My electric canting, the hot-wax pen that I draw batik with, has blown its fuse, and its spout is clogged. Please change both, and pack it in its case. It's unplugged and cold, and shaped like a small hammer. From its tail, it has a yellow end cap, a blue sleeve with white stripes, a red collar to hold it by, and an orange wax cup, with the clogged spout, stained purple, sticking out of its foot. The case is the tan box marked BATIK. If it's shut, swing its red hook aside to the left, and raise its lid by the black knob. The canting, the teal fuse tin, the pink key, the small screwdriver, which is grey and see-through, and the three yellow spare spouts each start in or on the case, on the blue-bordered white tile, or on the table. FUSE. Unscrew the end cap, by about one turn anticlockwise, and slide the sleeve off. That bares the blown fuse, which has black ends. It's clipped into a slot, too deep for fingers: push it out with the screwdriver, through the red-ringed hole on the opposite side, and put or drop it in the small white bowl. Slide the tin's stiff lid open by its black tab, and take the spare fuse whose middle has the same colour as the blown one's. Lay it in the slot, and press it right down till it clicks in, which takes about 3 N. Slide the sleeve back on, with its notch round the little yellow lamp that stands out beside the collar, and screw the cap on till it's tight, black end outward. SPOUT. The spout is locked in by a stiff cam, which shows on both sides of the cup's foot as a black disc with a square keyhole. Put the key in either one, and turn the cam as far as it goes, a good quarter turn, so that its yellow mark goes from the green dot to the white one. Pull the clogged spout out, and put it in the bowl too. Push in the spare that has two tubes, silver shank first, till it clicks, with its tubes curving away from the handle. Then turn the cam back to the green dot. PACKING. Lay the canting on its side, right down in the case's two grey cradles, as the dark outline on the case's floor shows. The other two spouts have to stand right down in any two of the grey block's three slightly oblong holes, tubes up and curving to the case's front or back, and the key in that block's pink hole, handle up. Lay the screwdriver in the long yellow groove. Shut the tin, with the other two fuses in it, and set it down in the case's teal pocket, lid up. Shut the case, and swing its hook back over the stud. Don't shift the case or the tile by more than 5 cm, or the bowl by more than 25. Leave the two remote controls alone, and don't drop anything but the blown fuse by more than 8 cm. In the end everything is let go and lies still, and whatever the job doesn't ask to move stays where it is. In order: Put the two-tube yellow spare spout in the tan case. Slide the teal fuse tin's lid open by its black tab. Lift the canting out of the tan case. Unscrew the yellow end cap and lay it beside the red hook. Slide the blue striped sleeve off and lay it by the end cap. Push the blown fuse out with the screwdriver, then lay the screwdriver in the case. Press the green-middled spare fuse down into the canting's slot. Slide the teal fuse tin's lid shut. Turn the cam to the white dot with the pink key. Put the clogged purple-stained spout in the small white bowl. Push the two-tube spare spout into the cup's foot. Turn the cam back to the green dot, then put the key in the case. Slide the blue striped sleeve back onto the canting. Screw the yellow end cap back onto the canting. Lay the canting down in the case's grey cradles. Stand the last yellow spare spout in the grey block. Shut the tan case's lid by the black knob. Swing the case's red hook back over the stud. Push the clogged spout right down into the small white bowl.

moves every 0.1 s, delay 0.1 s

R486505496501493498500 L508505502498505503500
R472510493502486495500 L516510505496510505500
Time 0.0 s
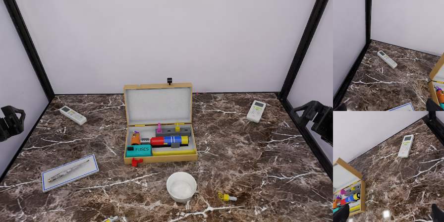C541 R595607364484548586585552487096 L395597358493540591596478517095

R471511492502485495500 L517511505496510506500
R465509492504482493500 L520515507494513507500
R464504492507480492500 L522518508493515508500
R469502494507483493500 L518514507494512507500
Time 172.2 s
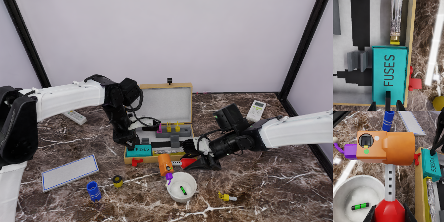C541 R514645355418556493479480596030 L470648382521597508518504402025

R522496504492510493490 L516480513517476489500
R522495504492510493490 L516485514517475489500
R522495504492510492490 L515485516518474489500
R523496504492510492490 L514484519519473488500
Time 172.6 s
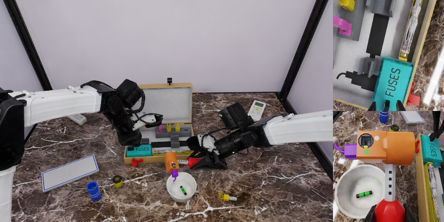C541 R520646357420560495485488598030 L475648382526594523538512408025

R523497504491510492490 L515481520520473488500
R524497503491510492490 L514480521520473487500
R523497503491510492490 L514479522520472487500
R523497502491509492490 L512479522520472487500
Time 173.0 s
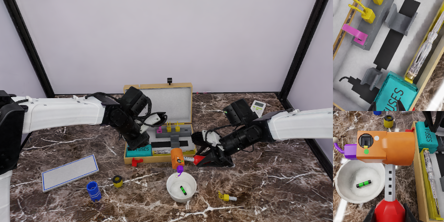C541 R525646359423564496492496600030 L481649384526588539558518420025

R523497501491509492490 L511479522521471487500
R524497501491509492490 L511481522521472487500
R524499500491510491490 L509484521520471487500
R524499500491510491490 L508487521519471488500
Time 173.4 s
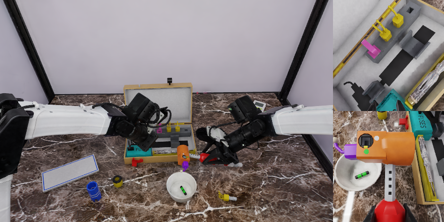C541 R530646361426567497499503600030 L486646387525578557576521438025

R524499499491510491490 L506493521518471488500
R524498500491509491490 L504499520517471490500
R525499500490509491490 L504498520518470489500
R525499500490509491490 L504493522519470489500
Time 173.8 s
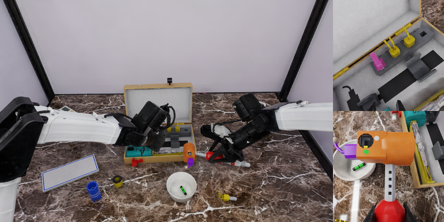C541 R535646363430571498507509599030 L490650390516570570589520459025

R525502498489509491490 L506487523520470487500
R519504494490507492490 L503480521517477489500
R518505493490507492490 L500480520517478490500
R517506493490506492490 L497482518516479491500
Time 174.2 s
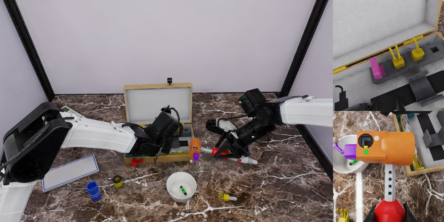C541 R540645365433574499513513598030 L493651393507561579597516480025

R518506495491507492490 L499485517515479492500
R515505495492506493490 L497487512512484494500
R514507494492505493490 L495488511511485495500
R514507493491505493490 L493487511512485495500
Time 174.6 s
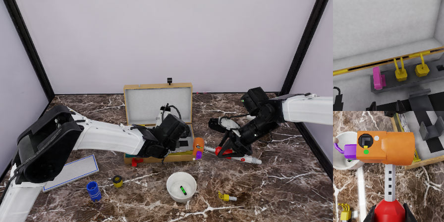C541 R542645366435576499517516597030 L495652396500555584599511493025

R515507495491506493490 L494487514512484495500
R516508495490506493490 L495490512512484495500
R514508493491505494490 L494489509510487497500
R511507492492504494490 L492488506508490498500
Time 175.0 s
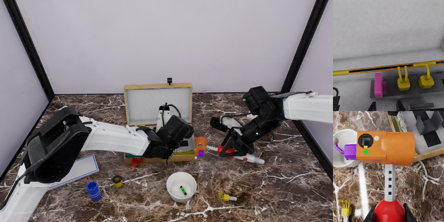C541 R545646367436577499521518596030 L496652399493550587600506504025

R508506491493503495490 L492486503507492500500
R507506491494502495490 L492486503506494500500
R507505491494502496490 L493487503506494501500
R507506491494502496490 L493488502505495501500
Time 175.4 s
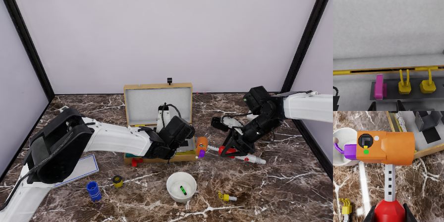C541 R545646367437578498522520596030 L495652400491548587600505507025

R506505492495502496490 L494489502505496501500
R504504495497501497490 L496491502503497501500
R503502497 L498493501
R501501498 L499494501
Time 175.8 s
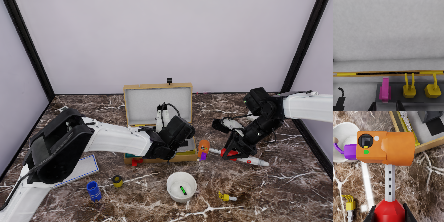C541 R547647365440580496524523594030 L494650400488545589599506511025

L500497500
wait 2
L498501504501503501500
L495503508502506502500
L495505512502506502500
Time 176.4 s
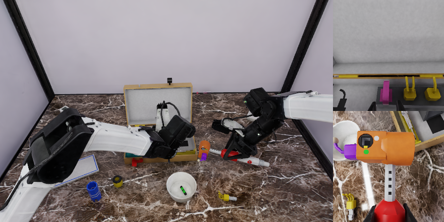C541 R547647365440580496524523594030 L494649400488543589599505511025

L495507513501506502500
L497501516500505500500
L496504516500504500500
L496507515499503501500
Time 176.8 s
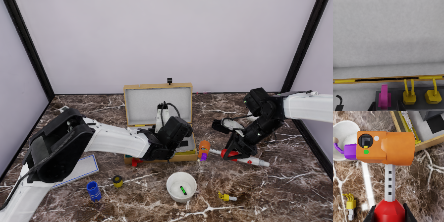C541 R547647365440580496524523594030 L494649403490541591599506508025

L497510514498503501500
L498512513498503501500
L499512512498503501500
L499511510498503501500
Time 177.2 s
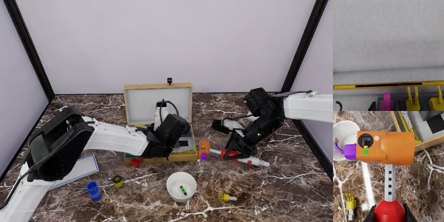C541 R547647365440580496524523594030 L493650405491541591600506508025

L500510508498503501500
L500509508
L500509508
L500509508
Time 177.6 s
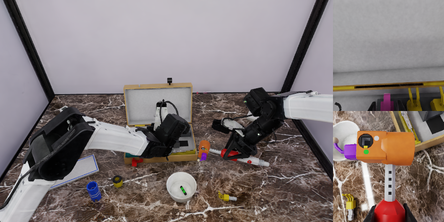C541 R547647365440580496524523594030 L493650405491541591600507507025

L499508507
L499506504
L501502501
hold
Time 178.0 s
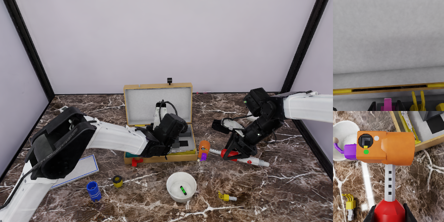C541 R547647365440580496524523594030 L492652407492543590600507505025

hold
hold
L500500499500499500481
L500500499500499500481
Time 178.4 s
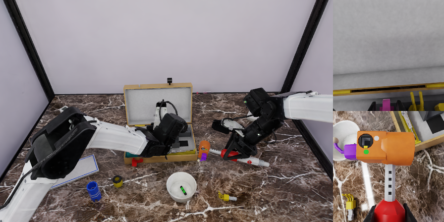C541 R547647365440580496524523594030 L493652407493542590600507505017

L500500499500499500489
hold
hold
hold
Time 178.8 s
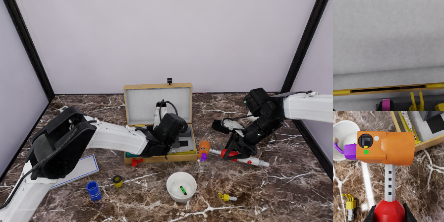C541 R547647365440580496524523594030 L493652407492543590600507505007

hold
hold
hold
hold
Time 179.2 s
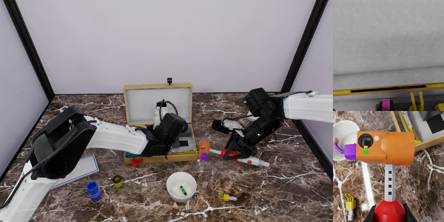C541 R547647365440580496524523594030 L493652407492543590600508505007

R495500500 L499493500
R490500499500499500490 L499487500
R488500499 L499481500
R485500499500498500490 L498476499
R484500500 L498473499
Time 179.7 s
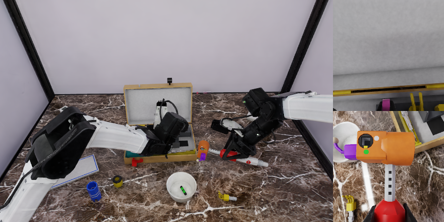C541 R545647364440580496524523594030 L493651407492544590600509505007

R485500502 L498469499
R485500505500499500490 L498464498501507498500
R484500506 L498458496500514497500
R483500507501498500490 L500455491498522496500
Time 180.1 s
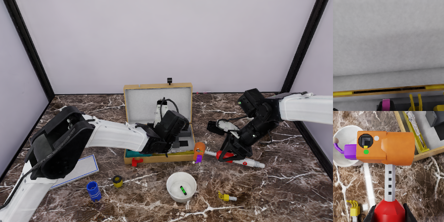C541 R542647363440580494522524595030 L493649407494544589600508503007

R482500507 L502456487497527497500
R483500507 L505461484497530497500
R483501508 L507467484497531497500
R483501508501499499490 L508473482496532497500
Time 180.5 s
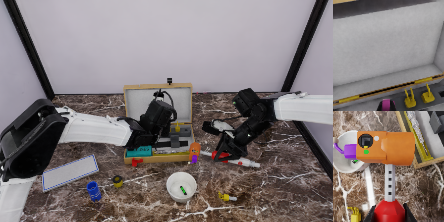C541 R538647363439579493520524595030 L492639403514549586598505481007

R483501508 L509474480497533497500
R483501508 L509474478497533496500
R484501508502499499490 L509472476498534496500
R484501508 L509472474498534495500
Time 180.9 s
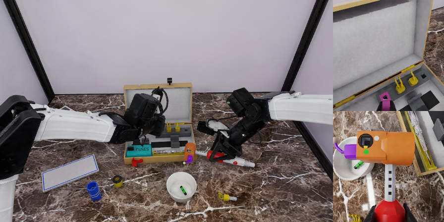C541 R535647363439579492519524595030 L492636399536553576590501457007

R484501509 L508474471498534496500
R483502509502499499490 L507478468497534497500
R483502509 L507481466496535498500
R483502509 L506483464496535498500
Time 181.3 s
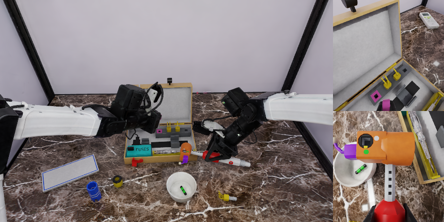C541 R531647363439579491517524595030 L493630395556554563576496435007

R483502508502499499490 L505485463496535498500
R483501508 L506482461496535497500
R483501509503499499490 L506479461497535496500
R483501509502499498490 L507475461497535495500
